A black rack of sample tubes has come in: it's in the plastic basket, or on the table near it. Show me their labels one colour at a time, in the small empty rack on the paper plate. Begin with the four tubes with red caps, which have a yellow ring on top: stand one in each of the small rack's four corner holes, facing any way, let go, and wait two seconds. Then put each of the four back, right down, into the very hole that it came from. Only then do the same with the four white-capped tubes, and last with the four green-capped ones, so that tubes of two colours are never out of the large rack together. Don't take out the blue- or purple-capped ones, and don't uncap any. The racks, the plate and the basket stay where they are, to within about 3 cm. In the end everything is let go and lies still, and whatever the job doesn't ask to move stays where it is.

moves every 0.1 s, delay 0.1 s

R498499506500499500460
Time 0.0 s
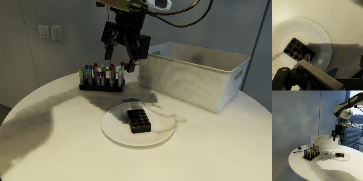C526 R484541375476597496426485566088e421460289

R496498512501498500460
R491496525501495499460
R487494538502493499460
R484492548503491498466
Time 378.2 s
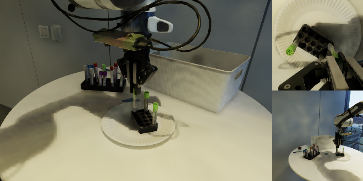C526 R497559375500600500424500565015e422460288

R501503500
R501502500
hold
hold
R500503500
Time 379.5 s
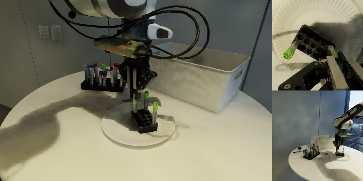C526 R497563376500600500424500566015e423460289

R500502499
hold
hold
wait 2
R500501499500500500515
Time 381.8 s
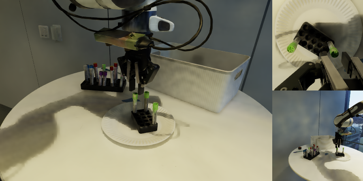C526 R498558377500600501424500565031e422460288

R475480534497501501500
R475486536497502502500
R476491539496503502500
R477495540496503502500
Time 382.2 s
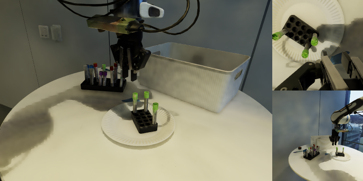C526 R491551386501600502422500563031e422460290

R478496542496503502500
R484498530496503501500
R484499531496503501500
R483500534497504501500
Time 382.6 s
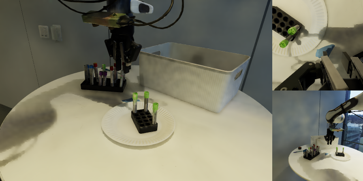C526 R485550398501600501422500562031e424460297

R480500540497504501500
R484500531497503501500
R483501533497503501500
R483502535497503501500
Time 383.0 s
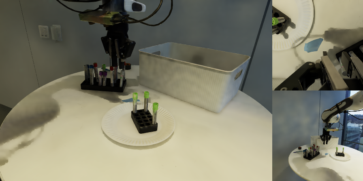C526 R481550409501600501422500563031e425460303

R480502540498503501500
R484502532498503501500
R483503534497503501500
R482502536497503501500
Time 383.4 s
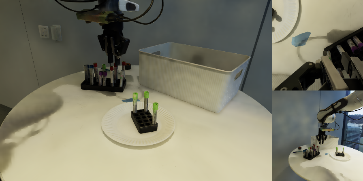C526 R477550418501600502422500562031e427461309

R479502542497503501500
R482502532497503502500
R482503533497503502500
R481504534497504502500
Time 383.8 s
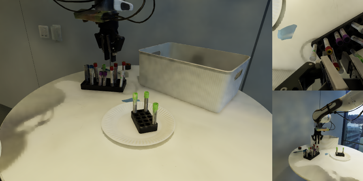C526 R471550429501600502422500562031e428462317

R480504537497504501500
R482504530496503501500
R483507527496503501500
R487509523496503501500
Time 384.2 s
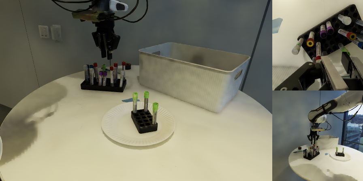C526 R466551439501600502422499562031e429465324

R488509521497503501500
R489509518497503501500
R490507514497503501500
R492508509497503501500
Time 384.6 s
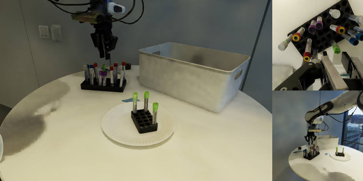C526 R464553445501600502422500562031e429466329

R494510505497503501500
R495511502497503501500
R496512501497503501500
R496512502498503501500
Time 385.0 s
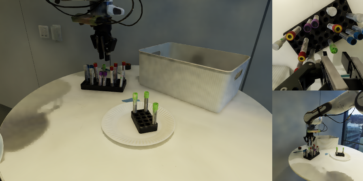C526 R463555446501600501422500562031e430467331

R496511502498503501500
R496508502499503501500
R496506503499503501500
R496504503499503501500
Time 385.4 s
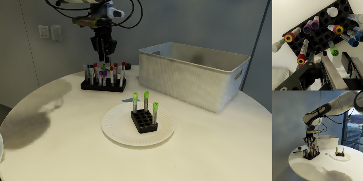C526 R463557446501600500422501562031e430468332

R496503502499503501500
R496503502499503501500
R496503502499503501500
R497503502499503501500
R498502501
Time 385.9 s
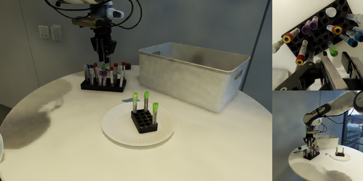C526 R463558446500600500423500563031e430468333

hold
hold
R501499498
R500499498
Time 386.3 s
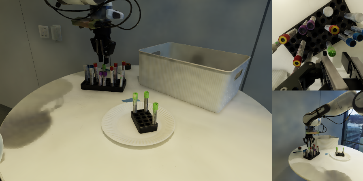C526 R462558447500600500424500565031e430469334

R500499498
R500500498
hold
hold
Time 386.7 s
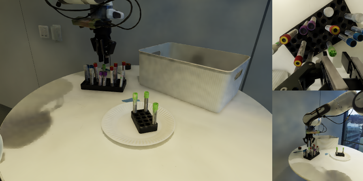C526 R463558447500600499424500565031e430469334

hold
R500504499
R500508499
R500513498
R500518498
R500519499
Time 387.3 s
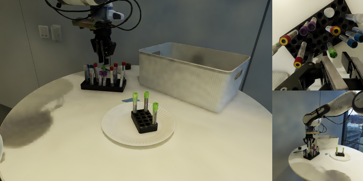C526 R462560446499600498424501565031e430469334

R500519500
R500514501
R500509501503500499500
R500505501503500499500
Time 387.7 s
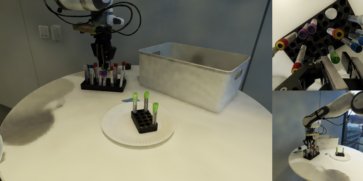C526 R462564446499600497424501565031e431469335

R500503501503500499500
R500503501503500499500
R501503500
R500502499502500499470
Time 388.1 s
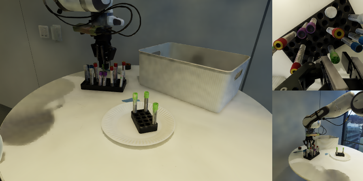C526 R462565447499600498424501565031e431470335

R500500498501500499470
R500498497501500500473
R500497497501500500484
R500497497500500500485
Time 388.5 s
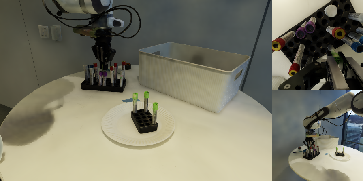C526 R463565447500600499424500565015e431469335

R500498498500500500485
R500499499500500500485
hold
hold
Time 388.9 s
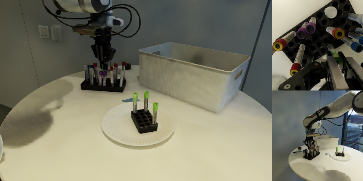C526 R462565446500600500424500565015e430469334

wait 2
R499496498498500500490
R497490496497500501490
R497486496497500501490
R497482496
R498477498
R498474499
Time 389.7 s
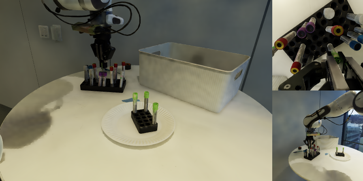C526 R462562445500600499424500565015e430468333

R499467499
R500462498
R504452491
R507444483
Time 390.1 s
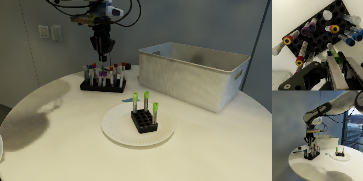C526 R462552444499600499424500565015e429467330

R515443468
R522446455
R525459450
R524471449499497500490
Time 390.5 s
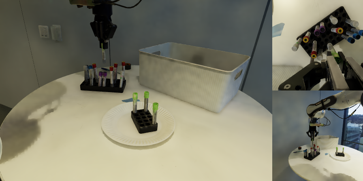C526 R467536434499600499425500566015e428464322

R521482449498497500490
R513491463498497500490
R514495463498497499490
R517497461498497499490
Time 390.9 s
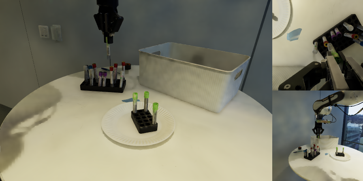C526 R472531423499600499425500566015e427461312

R521497455499497499490
R525497450499497499490
R526497449500497498490
R525498449500497498490
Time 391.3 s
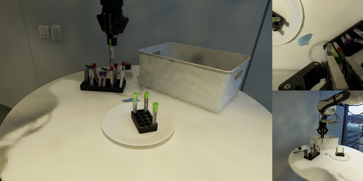C526 R478531411498600498425500566015e425460304

R524500451501497498490
R524502452501497498490
R525503453501497498490
R519502467501497498490
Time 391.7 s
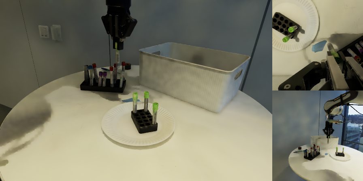C526 R483532398498600498425499566015e423460296

R519502468501496497490
R521503467501496497490
R524504461501497497490
R521502469501497498490
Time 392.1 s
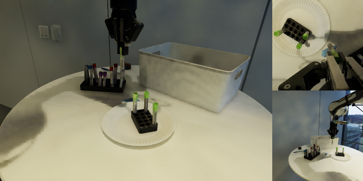C526 R488533386498600499425499566015e421460289

R521504467501497498490
R522506466501497497490
R524509461500497497490
R520506469500497497490
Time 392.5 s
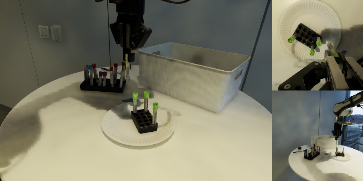C526 R492535377498600499424499566015e419461284

R520510469501497498490
R520514469501497498490
R523519465501497497490
R519515473500498497490
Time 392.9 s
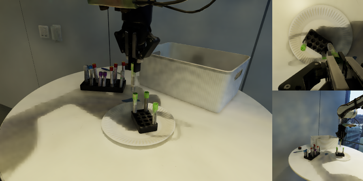C526 R497541367498600499424499565015e417462279

R516518479500498497490
R513519485500497497490
R513520488500497498490
R513519488500497498490
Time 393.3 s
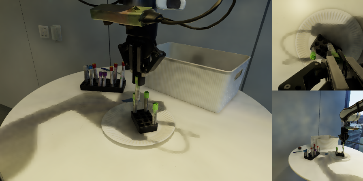C526 R499547361498600499424499565015e416462277

R513515489500497498490
R513509492500498497490
R512506495500498497490
R511505497500498497490
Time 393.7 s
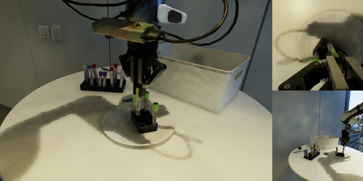C526 R499553359498600500424499565015e416463277

R511505497500498497490
R511506497500498498490
R512506497500498498490
R512506497500498498490
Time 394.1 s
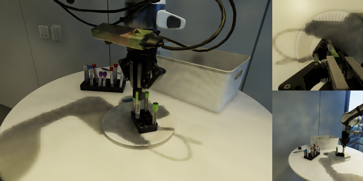C526 R499555359498600500424498565015e416463277

R512503498499497498490
R512500498499497497490
R513498498499497497490
R513497499499498497490
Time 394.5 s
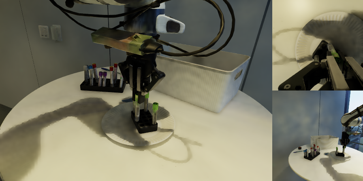C526 R499557359498600500424498565015e416463277

R513497499499498498490
R512497499499498498490
R511497499
R509497500
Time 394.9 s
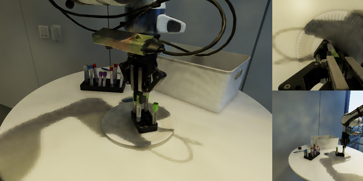C526 R500557358499600500423499564016e417463277

R507497501
R505499501
R502500501
hold
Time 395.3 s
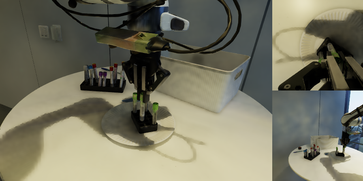C526 R502556358500600500423500564016e417462278

hold
hold
R498499500
R498499500
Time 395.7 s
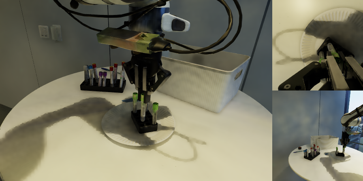C526 R503556358500600499423501564016e418462278

R498499500
R498499500
R498499500
R498499500
R498499500
R498499500
R498499500
R498499500
R498499500
R498499500
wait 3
R499503500
R499506500
R499508500
R499511500
R499513500
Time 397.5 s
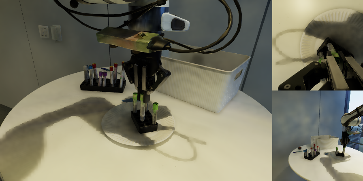C526 R502556358500600499423501564016e418462278

R500514501
R501512501
R503510502
R504509503
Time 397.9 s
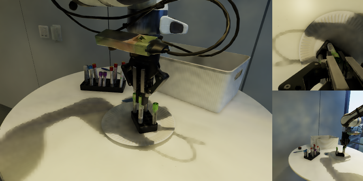C526 R501558358499600498423500563016e418462278

R504508503
R504508503
R504508503
R503508502
R502506502
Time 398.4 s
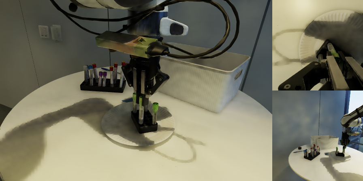C526 R502559358499600499423500564016e418462278

R502506501
R501507501
R501506500
R500507500
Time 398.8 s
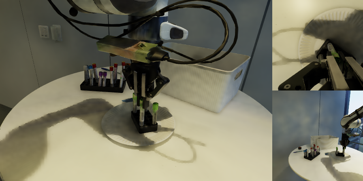C526 R502561359500600499423500564016e418462279

R500507499
R500507499
R500506499
R500505499
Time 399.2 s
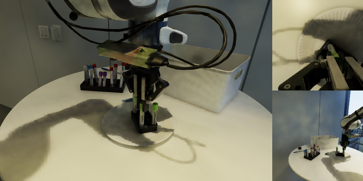C526 R502563359500600499423500564016e419462280

R500502499
hold
hold
hold
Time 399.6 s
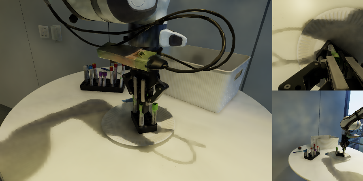C526 R502564359500600499423500564016e419462280

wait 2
R501499499500500500515
R501499499500500500515
R501499499500500500515
R500499500500500499507
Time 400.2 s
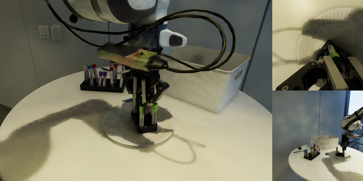C526 R502564358500600499423500564027e419462280

hold
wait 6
R497492499499500500500
R495485497
R495477497
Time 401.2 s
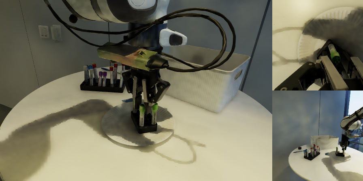C526 R502563359501600500422501563031e418462279

R496472496
R499467502498501502500
R501464508498501502500
R504473523498502502500
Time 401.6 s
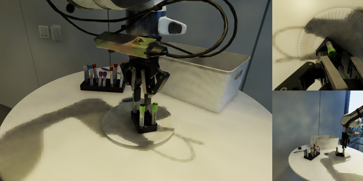C526 R502557359502600500422501563031e417462278

R506484536499503502500
R506494543499503503500
R505502536498503504500
R506506533498502504500
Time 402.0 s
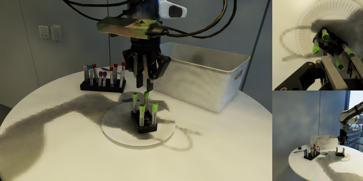C526 R503551367503600501423502563031e419462281

R507508531498502504500
R506507529499503503500
R506507528500503503500
R504506524500502503500
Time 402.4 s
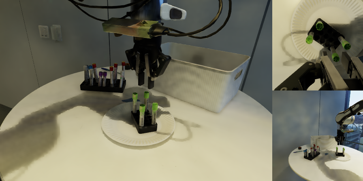C526 R505552373502600500423502564031e422461287

R503508518500502503500
R502509514
R502511511
R501512510
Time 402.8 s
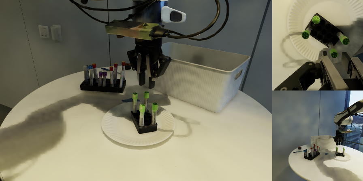C526 R506554376502600499423502564031e424460291

R501513510
R500511509
R499509508
R499507507
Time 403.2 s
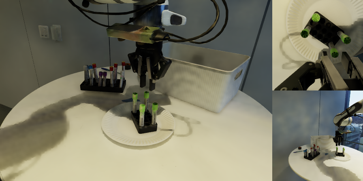C526 R506556377502600499423502564031e425460292

R498506506
R499505505
R500503504
R501501503
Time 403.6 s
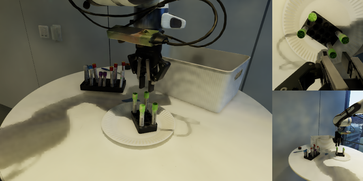C526 R505557378500600500424500565031e426460293

R502499502
R502498501
R501498500
hold
